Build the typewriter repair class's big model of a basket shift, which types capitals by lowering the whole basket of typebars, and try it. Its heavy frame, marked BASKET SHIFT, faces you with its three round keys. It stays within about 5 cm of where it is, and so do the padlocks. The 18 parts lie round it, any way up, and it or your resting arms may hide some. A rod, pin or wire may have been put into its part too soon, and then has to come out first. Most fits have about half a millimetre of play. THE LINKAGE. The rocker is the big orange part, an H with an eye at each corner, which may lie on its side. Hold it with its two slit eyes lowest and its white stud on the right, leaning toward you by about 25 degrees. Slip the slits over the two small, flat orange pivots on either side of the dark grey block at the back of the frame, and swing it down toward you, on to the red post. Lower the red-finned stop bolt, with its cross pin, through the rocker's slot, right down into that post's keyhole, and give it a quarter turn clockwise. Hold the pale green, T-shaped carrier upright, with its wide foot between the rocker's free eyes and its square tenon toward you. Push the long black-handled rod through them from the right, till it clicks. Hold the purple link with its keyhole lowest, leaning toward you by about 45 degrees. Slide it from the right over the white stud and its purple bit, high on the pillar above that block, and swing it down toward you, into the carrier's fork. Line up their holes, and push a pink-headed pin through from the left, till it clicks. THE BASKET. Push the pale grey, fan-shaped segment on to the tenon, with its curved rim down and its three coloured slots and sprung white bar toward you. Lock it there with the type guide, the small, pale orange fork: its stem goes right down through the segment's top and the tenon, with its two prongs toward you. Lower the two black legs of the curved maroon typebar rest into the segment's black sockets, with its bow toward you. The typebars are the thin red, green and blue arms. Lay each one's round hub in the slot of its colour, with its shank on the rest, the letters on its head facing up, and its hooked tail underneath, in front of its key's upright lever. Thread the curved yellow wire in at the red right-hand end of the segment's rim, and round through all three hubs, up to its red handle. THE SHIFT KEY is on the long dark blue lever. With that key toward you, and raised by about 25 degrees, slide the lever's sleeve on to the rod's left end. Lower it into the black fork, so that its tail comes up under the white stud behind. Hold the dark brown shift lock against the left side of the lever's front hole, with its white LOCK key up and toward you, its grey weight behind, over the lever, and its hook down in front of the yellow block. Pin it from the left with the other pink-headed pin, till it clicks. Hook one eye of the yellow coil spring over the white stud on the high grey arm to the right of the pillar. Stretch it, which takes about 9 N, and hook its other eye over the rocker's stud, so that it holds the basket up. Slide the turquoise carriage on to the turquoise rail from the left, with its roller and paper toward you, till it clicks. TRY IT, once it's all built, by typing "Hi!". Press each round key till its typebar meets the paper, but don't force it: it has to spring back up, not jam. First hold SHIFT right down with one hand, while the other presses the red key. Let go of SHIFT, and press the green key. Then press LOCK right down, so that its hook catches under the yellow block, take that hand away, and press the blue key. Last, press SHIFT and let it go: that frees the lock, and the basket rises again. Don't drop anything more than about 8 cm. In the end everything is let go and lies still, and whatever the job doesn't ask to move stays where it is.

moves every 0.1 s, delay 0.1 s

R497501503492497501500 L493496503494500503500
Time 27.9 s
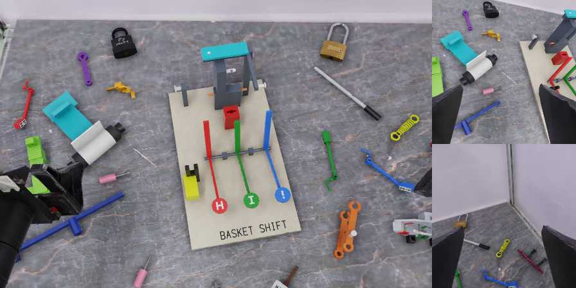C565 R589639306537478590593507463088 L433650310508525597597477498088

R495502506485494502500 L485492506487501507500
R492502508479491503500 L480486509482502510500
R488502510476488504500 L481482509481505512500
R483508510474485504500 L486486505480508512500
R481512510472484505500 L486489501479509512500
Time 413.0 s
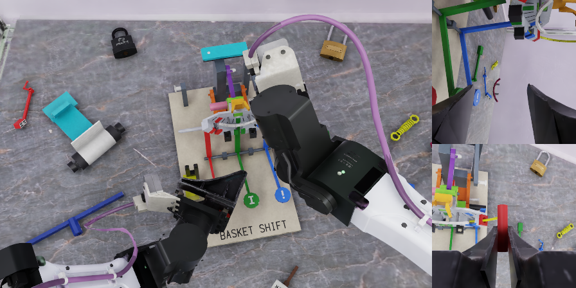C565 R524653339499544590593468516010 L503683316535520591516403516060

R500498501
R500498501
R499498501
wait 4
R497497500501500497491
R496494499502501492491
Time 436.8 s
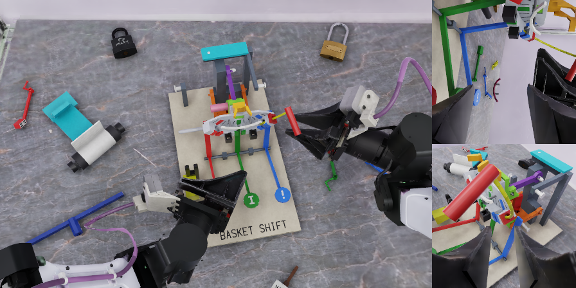C565 R528670339410500544544492590026 L503683316535520591516403516060

R498494513502503499500
R497496513501503499500
R497497513501504499500
R497496513501504499500
R496496513501504499500
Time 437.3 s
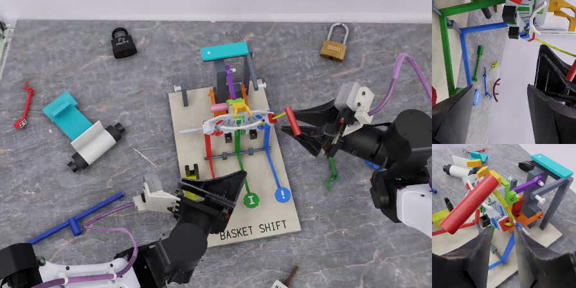C565 R526669340410499544544492590026 L503683316535520591516403516060

R496496514502503499500
R498496513502503499500
R500496512502503499500
R502495511502504499500
R502494511502503499500
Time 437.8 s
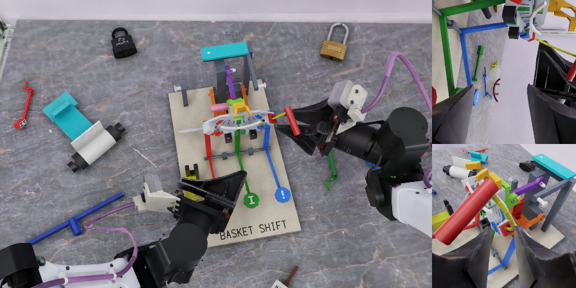C565 R525670341410500544544492590026 L503683316535520591516403516060

R502494510502503499500
R502494510502503499500
R502496508502503499500
R502499505
R501501502
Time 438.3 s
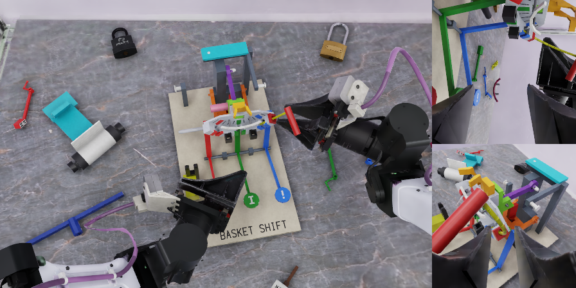C565 R525668343411499546546490588026 L503683316535520591516403516060

hold
hold
R500499500500500500474
R501499501500500501474
R501499500500500501485
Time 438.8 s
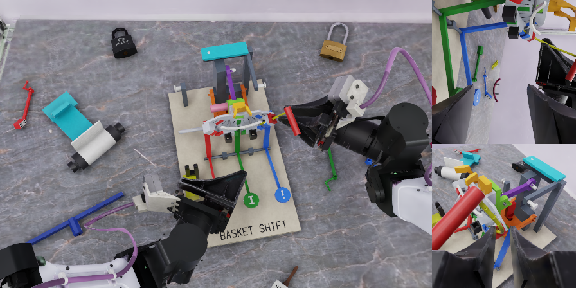C565 R525668344412500547547490588004 L503683316535520591516403516060

hold
hold
hold
hold
hold
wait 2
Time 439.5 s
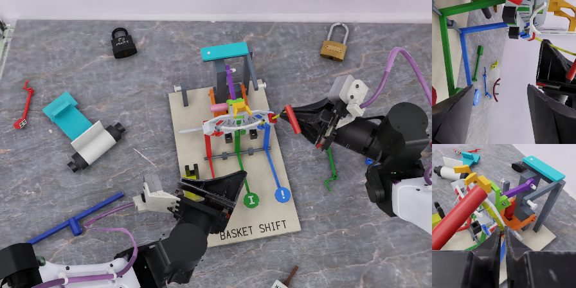C565 R525668344412500547547490588004 L503683316535520591516403516060

R500499501497502500498
R499498501494505499498
R499498502491507497498
R500497503490509497498
R501498503489510496498
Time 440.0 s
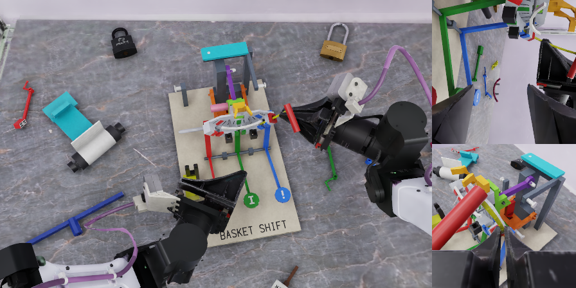C565 R525669344414503551550495586004 L503683316535520591516403516060

R501498503489510496498
R501497503488510495498
R501497503488510495498
R502497502488511495498
R502497501488511495498
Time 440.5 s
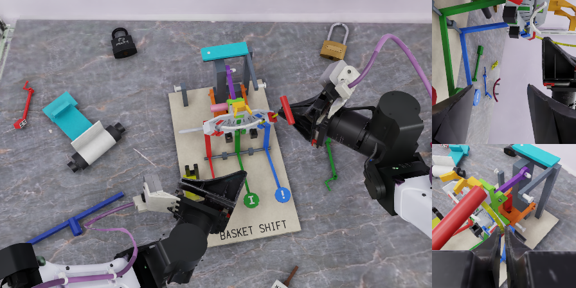C565 R525668345420514558559504581004 L503683316535520591516403516060

R503496501491510493498
R504493501494508491498
R504491500498506488498
R505489499501505485498
R506490499503503487498
